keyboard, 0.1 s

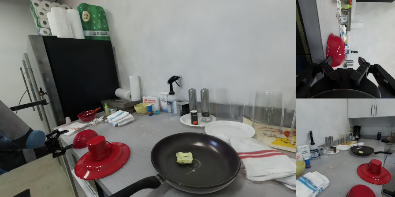R -507 330 693, 73 0 68, 0 -100 0, 85. Camera 392, -3 22 98, 99 14 0

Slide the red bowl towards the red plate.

> a10 r16 s9
